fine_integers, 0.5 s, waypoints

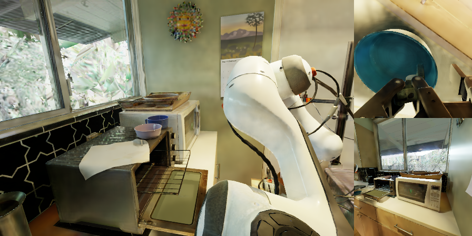R 276 630 44, 30 -2 -95, -61 76 -21, 39. Camera 214 749 498, 35 -91 -24, -93 -35 -5
27594,63024,4423,-9768,26806,-1721,3891

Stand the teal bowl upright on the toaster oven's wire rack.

28220,63230,3737,-9845,26460,-1573,37
